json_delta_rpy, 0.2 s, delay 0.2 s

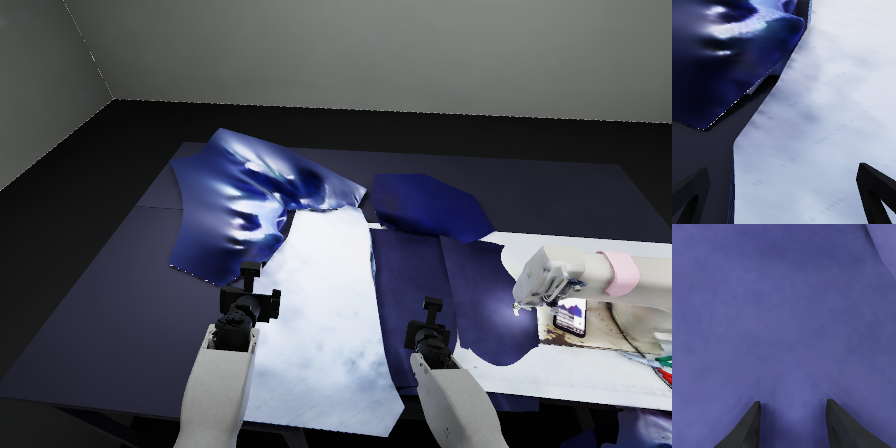R 580 -167 20, 70 -16 -70, -22 -98 0, 40. L 607 272 151, 81 5 -58, -3 -99 -13, 89. Base. Camera 157 61 865, 69 1 -72, 1 -100 -1

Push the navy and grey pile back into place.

{"right": {"position": {"x": 1.2, "y": 11.5, "z": 1.5}, "rotation": {"roll": 4.5, "pitch": -0.5, "yaw": 1.3}}}
